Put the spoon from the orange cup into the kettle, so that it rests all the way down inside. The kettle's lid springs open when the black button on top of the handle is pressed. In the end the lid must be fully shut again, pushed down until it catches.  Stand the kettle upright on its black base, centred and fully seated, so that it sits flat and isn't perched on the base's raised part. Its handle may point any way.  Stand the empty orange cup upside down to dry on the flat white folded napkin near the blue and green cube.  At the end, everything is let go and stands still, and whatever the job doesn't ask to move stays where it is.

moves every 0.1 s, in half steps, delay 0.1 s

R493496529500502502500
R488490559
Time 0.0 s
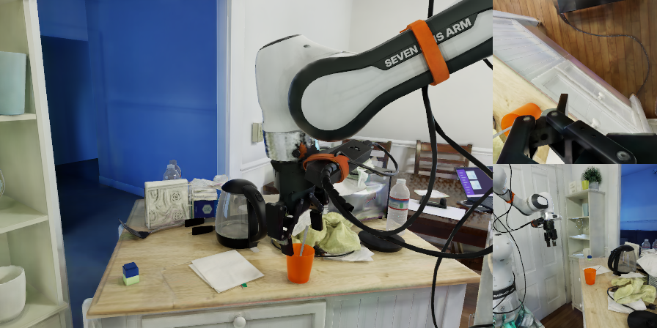C512 R528567390518598511432521430088e619470329

R482486586497504504500
R483486578
R479486588496502501500
R476486593498500502500
R473482605497500504500
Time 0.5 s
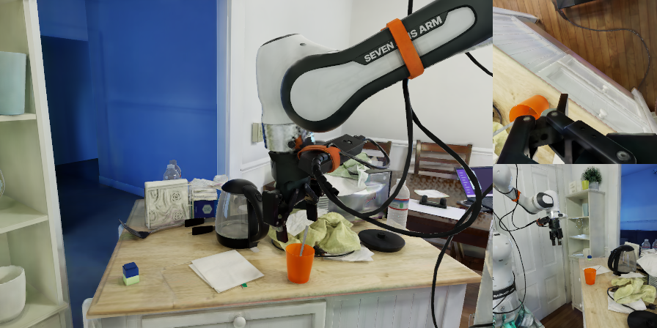C512 R527565400516598510429518432088e615468332

R478486586
R477486589498500502500
R476486593498500502500
R475482605500500502500
R479486588
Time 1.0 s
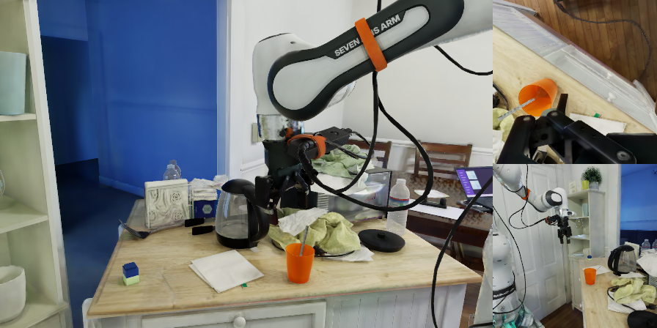C512 R523563414513599508427515433088e608466339

R479488592498500502500
R478488596498500502500
R476486608497502504500
R481490590
R478492594
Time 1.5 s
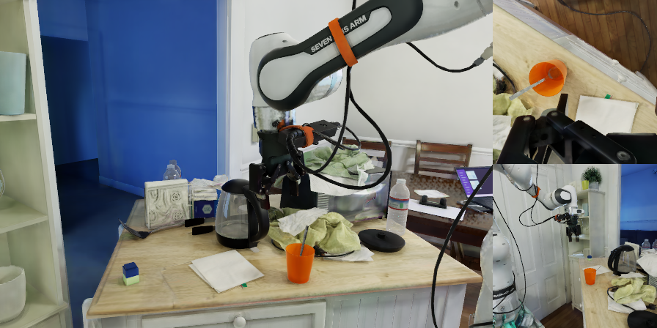C512 R520561430511599506425512435088e600464347

R476494597500500502500
R472492607499500504500
R479492588
R479494592497500504500
R476496595
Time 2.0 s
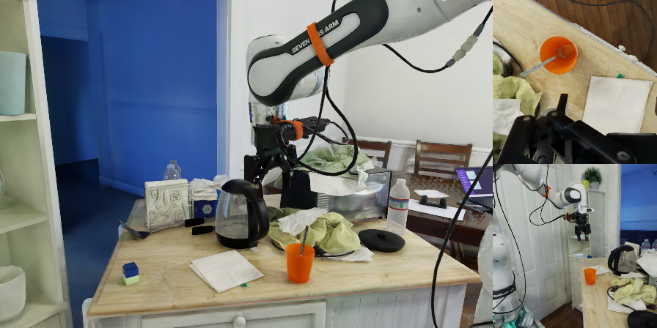C512 R518560442510599506423511437088e593465355

R473496605497500506500
R478498586
R475500589495502505500
R473500593495502505500
R471500603495502507500
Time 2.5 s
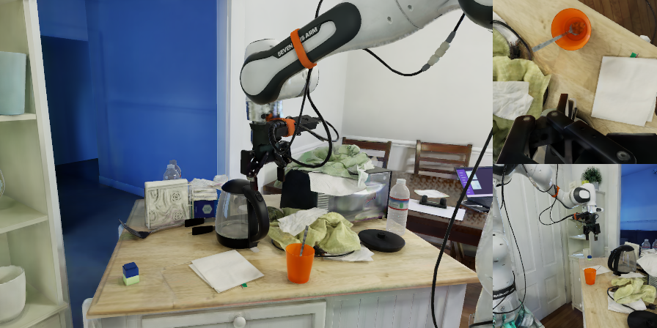C512 R515560456508600505422510438088e586466364

R476500583495500505500
R478502586495500505500
R477502589493500505500
R474502599493502505500
R479500580493500503500
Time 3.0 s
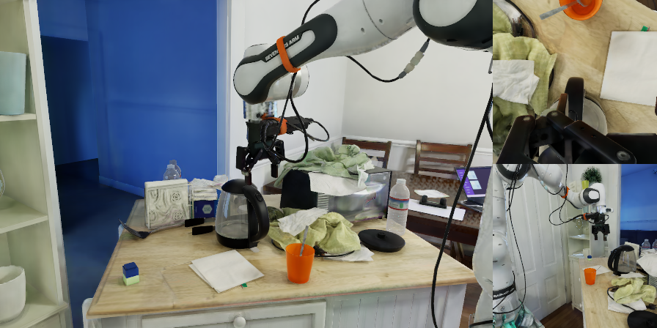C512 R512561471505600505420507440088e579470373

R478502584493500503500
R477504587493500505500
R476502593493502505500
R481500580495500505500
R482502574495500503500
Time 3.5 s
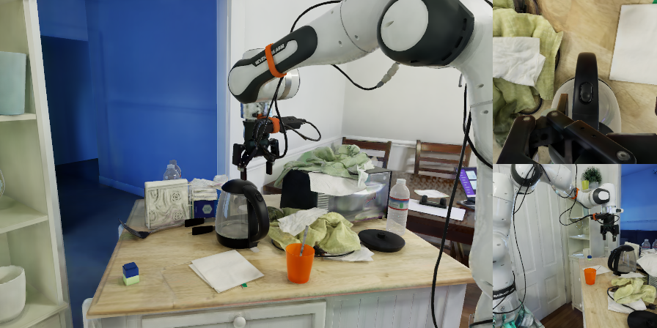C512 R509562486503600503419504442088e573476384

R481500566495500503500
R482498558495500503500
R485496552495498503500
R488498547495498503500
R492496539495498503500
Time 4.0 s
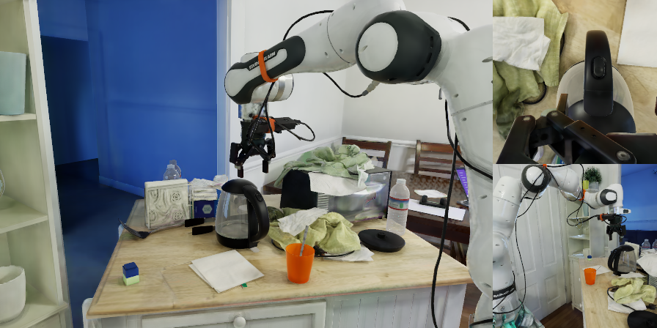C512 R507563494502600502418503443088e569481391

R492496535495498503500
R493496531495498503500
R493496531495498503500
R493496529
R494496523
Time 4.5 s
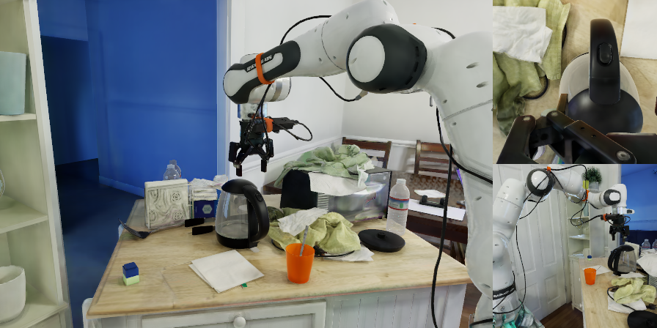C512 R506564499501600502417502444088e567485395

R497494518
R498494514
R498494510
R499494508
R499494506
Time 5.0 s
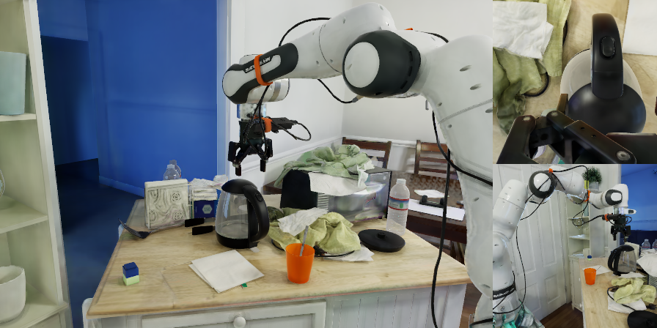C512 R505564501501600501417502444088e566486397

R501494506
R501496506
R499498504
hold
hold
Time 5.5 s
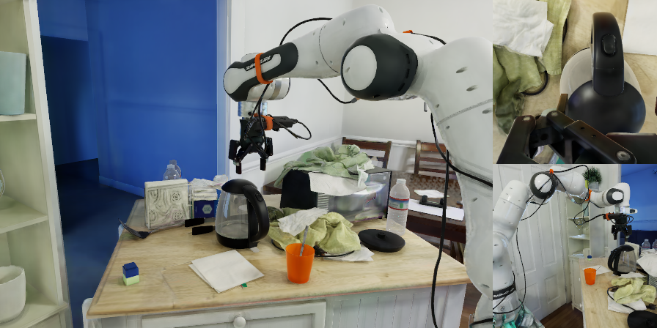C512 R505563502500600500418500443088e566487398

hold
hold
hold
R502528486500500500483
R504556476500500500483
R505570470500500500485
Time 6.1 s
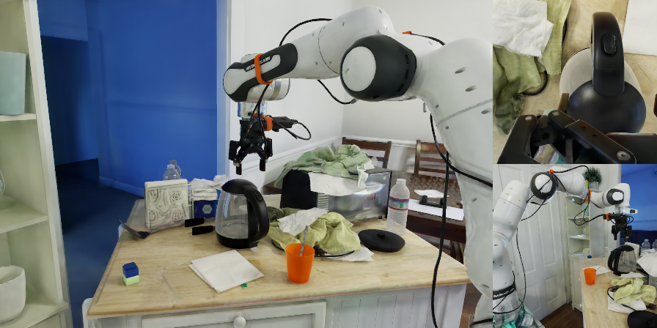C512 R505564501500600499418500442081e566488398

R504582474502500500494
R504584478
R503580484
R502576488
R499566492
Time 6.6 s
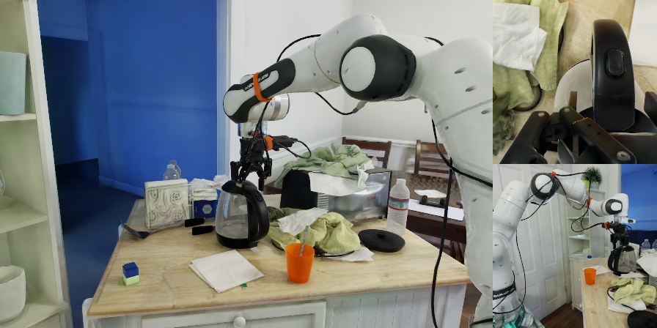C512 R506578499501600498418500442070e565488398

R497558493
R495538493504500503460
R495520493504500503460
R495508493503500505460
R495504495504500503460
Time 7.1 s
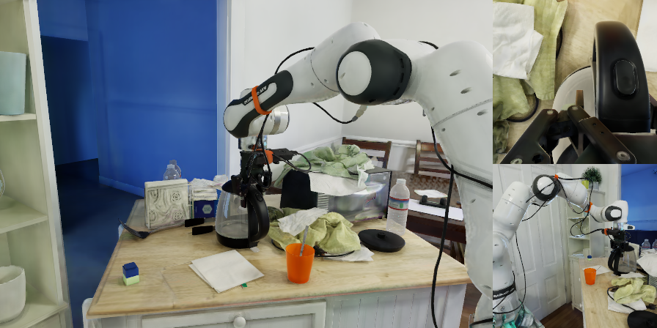C512 R506587498501600498418500442054e565489399

R499504496504500503460
R499504496504500503460
R499504496504500503461
R499504496504500503461
R499504496
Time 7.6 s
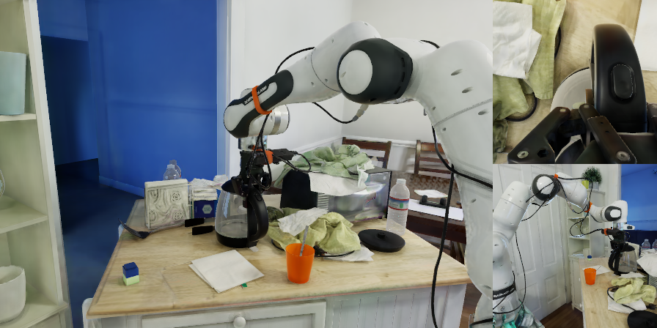C512 R506587498501600499418500442040e565489399

R498504498
R498504498
R496504499
R496478499504500503490
R496450501506500503490
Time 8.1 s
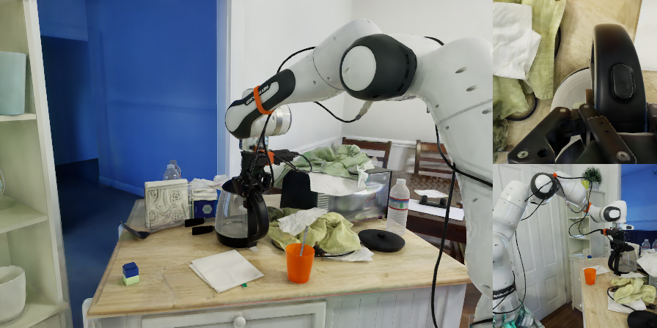C512 R506587498500600500418500443040e566487398

R498410502506500503490
R500370502
R504328503
R508340501
R510326504
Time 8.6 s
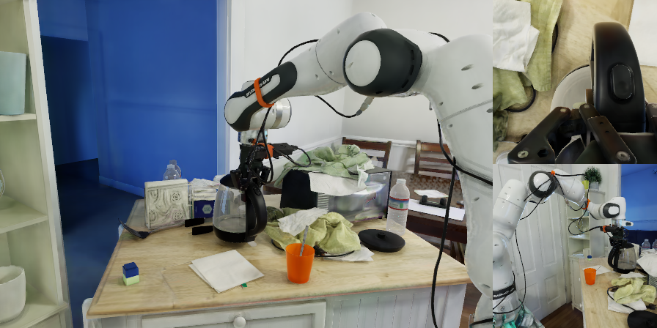C512 R504576497498600502419499442040e567485396

R518324501
R520358501
R526348502
R556352491
R584348479
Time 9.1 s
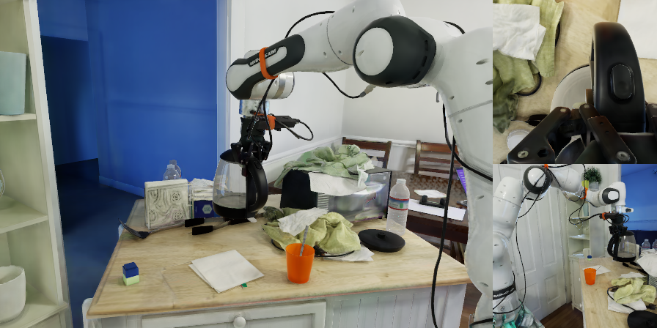C512 R505558496497600501419498442040e570481392

R578372482
R563398486
R542428489
R526448490
R521454493
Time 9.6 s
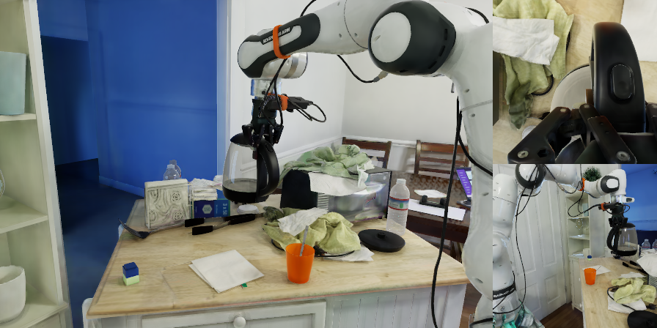C512 R513548495497600502418498443040e574478389

R519452495
R517450497
R512458498
R508472501
R501490504
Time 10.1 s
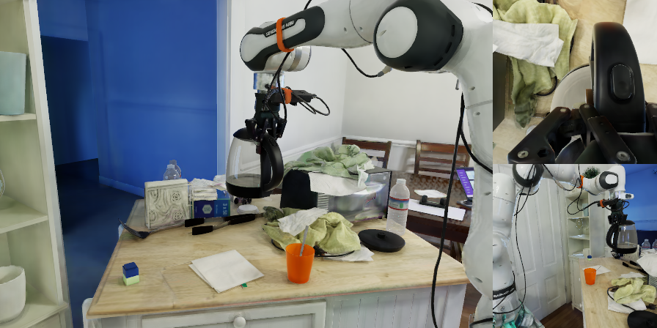C512 R515542493498600502418500443040e575476387

R497504506
R493512507
R493512507
R495510507
R497506508
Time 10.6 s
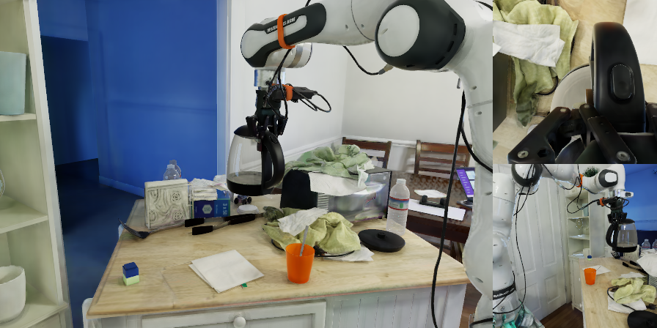C512 R515542493498600502418500442040e575476386

R497500508
R497496506
R497496504
hold
hold
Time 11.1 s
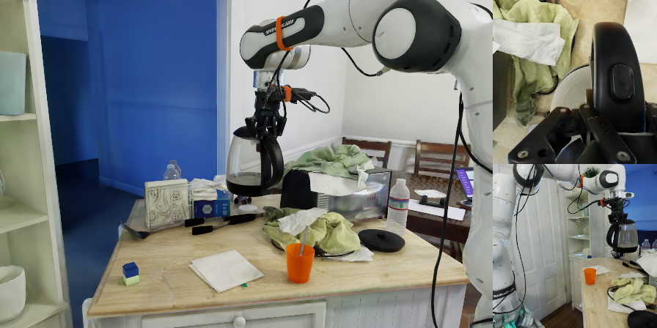C512 R515542494498600503418500442040e575476387

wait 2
R530500493500496500490
R559498485500492500490
R587496476498488500490
R582494473498488500490
R589490464498488502490
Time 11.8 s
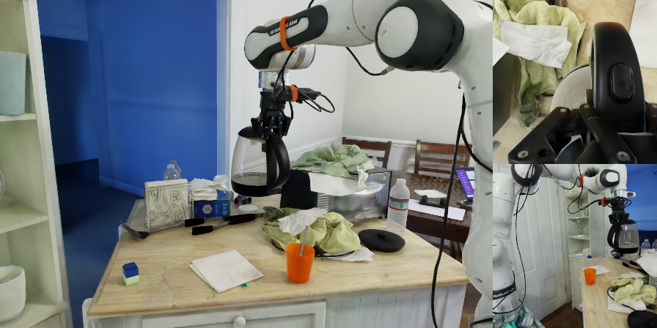C512 R521542495499600502420501440040e576476386

R590490458500486502490
R597490451500484502490
R578494456500486502490
R582494457500486502490
R584496457500484502490
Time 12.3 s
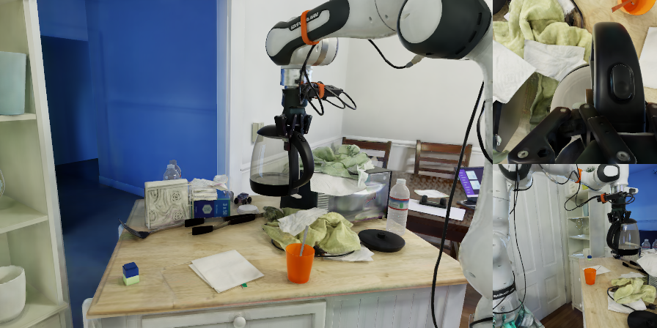C512 R537540491500600500425500433040e583471380

R592498456500484502490
R575498462502486502490
R580500460502486502490
R582500459502484502490
R590502456502484502490
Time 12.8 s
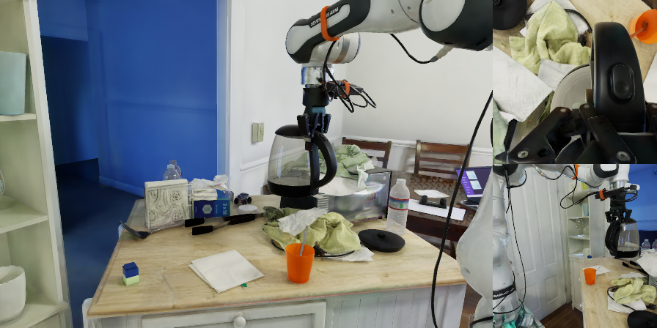C512 R551539488501600499431500428040e588468374

R573502461502486502490
R577506462502486502490
R579508462502484502490
R587510462502482502490
R571510465504486503490
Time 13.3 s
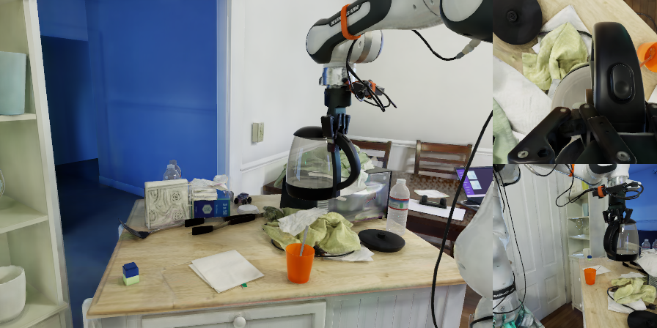C512 R567540484502600498438500422040e593466368

R573512463504486503490
R575514462504484503490
R583516461503482505490
R569514465503486505490
R571518465503486505490
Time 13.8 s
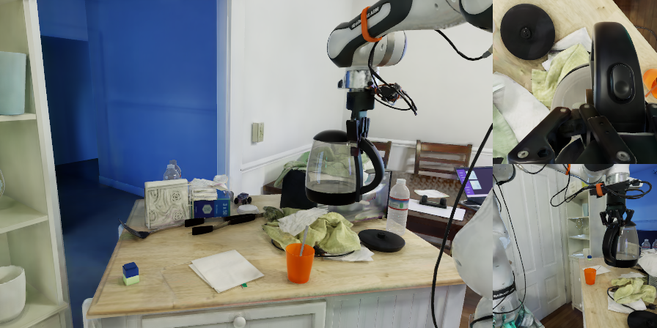C512 R581542481502600498444500417040e597465364

R573520465504484503490
R579526464502482502490
R562522468502486502490
R566524468503486505490
R568526469503484505490
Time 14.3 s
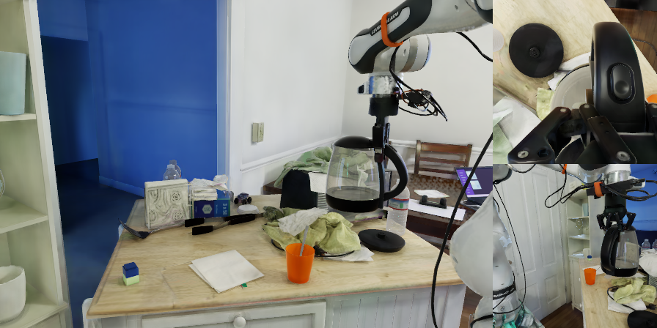C512 R595545478503600498450499413040e600465361

R576530468503482505490
R560524469503486505490
R562526468503486505490
R564528468503484505490
R568530467504482503490
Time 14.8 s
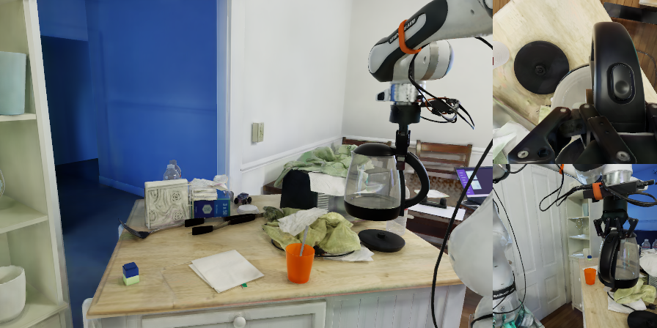C512 R609550476503600498458499409040e603465359

R558526469504486503490
R549524472503486505490
R539520474503488505490
R533518475503488505490
R528516476503490505490
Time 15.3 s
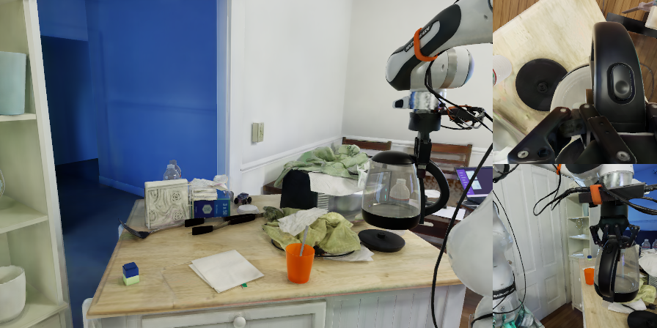C512 R621554473503600498464499407040e604465358

R522514477503490505490
R515512480503492505490
R511510482504494503490
R509508481504494503490
R509510481504494503490
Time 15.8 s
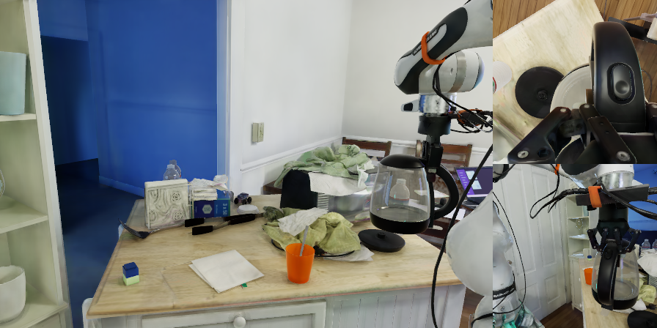C512 R627556472503600498468499405040e605465358

R511510482503494505490
R507508483503494505490
R501506484503496505490
R496504485503496505490
R492504487503498505490
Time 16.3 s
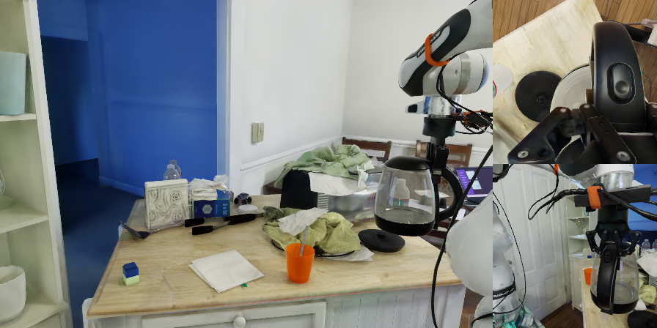C512 R630557472503600498470499405040e606465358

R490504486
R490504486
R490502486
R492500489
R491498492
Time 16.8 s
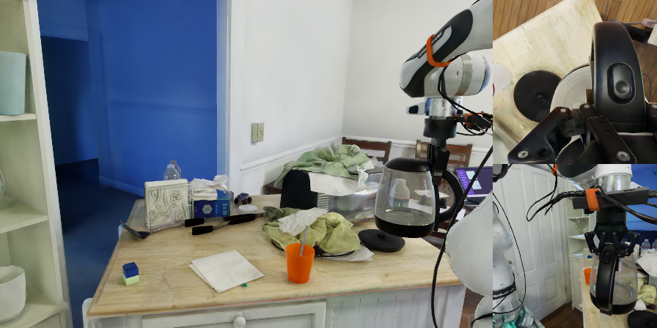C512 R629558470502600499470500404040e606465356

R492496497
R494498501
R495500503
R499502504
R499502504
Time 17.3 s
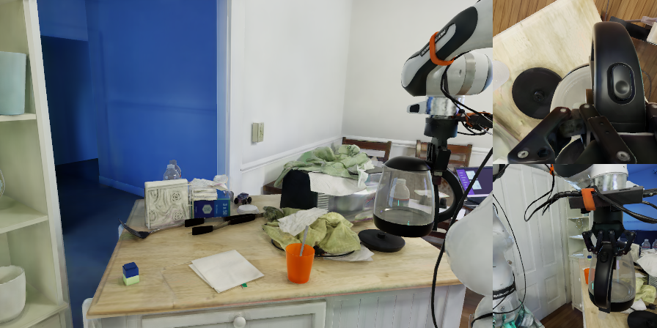C512 R628557469501600500471500404040e606465354

R502502502
R502502502
R502502502
R502502502
R501502504
R501502504
R503508533
R506514562
R508518588
